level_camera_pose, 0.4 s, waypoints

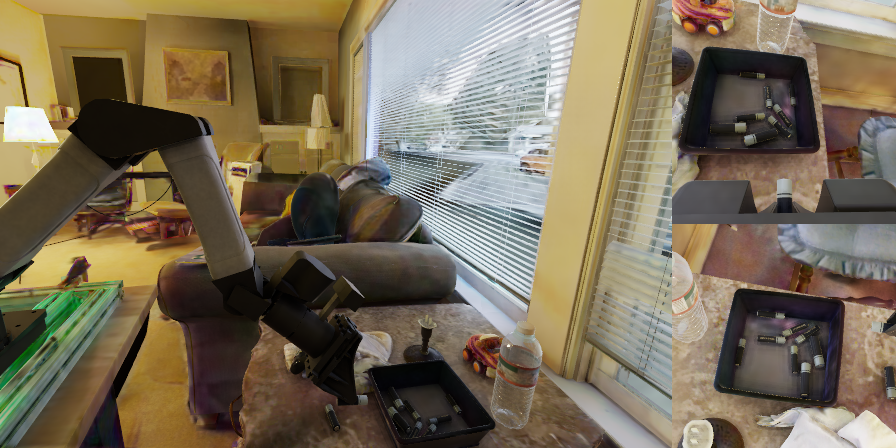R 30 405 442, 78 63 0, 16 -20 -97, 12. Camera 500, 1 26 97, 100 -3 0
R508601361578563500516480403012

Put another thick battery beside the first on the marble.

R501611362583556503514484402007
